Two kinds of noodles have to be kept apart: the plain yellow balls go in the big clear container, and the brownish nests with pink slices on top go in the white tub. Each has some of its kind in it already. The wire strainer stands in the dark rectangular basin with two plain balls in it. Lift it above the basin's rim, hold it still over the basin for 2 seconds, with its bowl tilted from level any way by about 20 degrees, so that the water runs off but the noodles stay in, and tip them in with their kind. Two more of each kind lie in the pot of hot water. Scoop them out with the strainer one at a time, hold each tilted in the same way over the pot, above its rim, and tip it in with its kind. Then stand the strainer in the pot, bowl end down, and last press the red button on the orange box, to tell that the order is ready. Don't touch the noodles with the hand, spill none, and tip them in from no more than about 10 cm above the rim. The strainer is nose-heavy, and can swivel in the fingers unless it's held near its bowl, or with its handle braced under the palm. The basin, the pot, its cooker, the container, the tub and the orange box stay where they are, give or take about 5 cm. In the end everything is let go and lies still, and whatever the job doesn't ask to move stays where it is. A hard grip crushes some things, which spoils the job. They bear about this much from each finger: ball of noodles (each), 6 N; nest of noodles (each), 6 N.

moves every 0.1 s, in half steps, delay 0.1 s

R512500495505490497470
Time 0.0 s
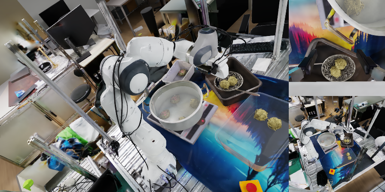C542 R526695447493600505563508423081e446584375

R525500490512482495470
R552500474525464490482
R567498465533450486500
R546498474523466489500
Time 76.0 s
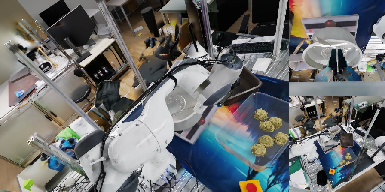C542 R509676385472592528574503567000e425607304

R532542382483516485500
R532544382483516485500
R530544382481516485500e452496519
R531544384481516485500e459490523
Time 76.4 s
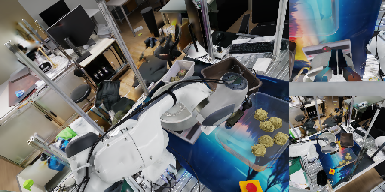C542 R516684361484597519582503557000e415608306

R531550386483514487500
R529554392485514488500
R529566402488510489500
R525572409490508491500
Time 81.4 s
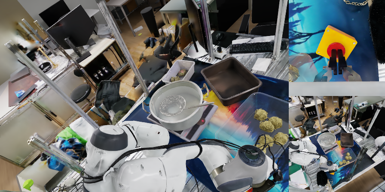C542 R529728313501600501591499542000e426604307

R496414499500500500540
R496400501500500502540
R495404503500500502540
R500430502502500500537
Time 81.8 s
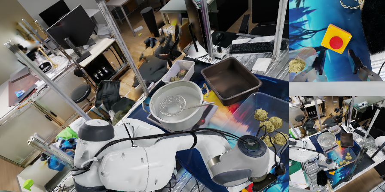C542 R529709313500600500591500541059e418602311

R498454500502500500521
R498486501502500500507
R501494502
hold
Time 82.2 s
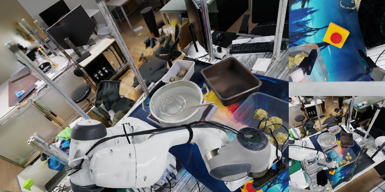C542 R529703313501600500591499541080e414602312

hold
hold
hold
hold
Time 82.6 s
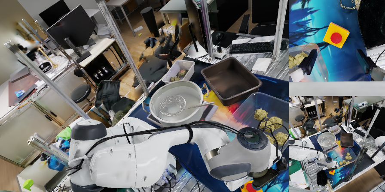C542 R529703313501600501591499541080e414602312

hold
hold
hold
hold
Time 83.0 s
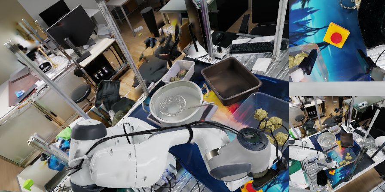C542 R529703313501600501591499541080e415602312

hold
hold
hold
hold
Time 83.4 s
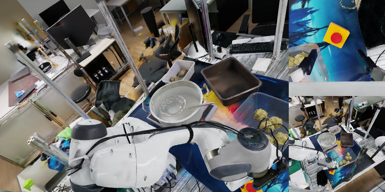C542 R529703313501600501591499541080e415602312

done
